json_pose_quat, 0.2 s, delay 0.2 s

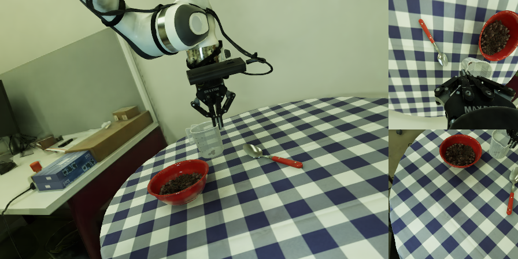R 716 45 113, -7 8 -99, -68 73 10, 4. Camera 149 -384 348, 70 65 -30, 56 -76 -32
{"arm": {"position": [0.716, 0.045, 0.113], "rotation": [0.018, 0.365, -0.930, -0.049], "gripper": 0.004}}

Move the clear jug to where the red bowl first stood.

{"arm": {"position": [0.708, 0.024, 0.118], "rotation": [0.017, 0.331, -0.942, -0.051], "gripper": 0.000}}
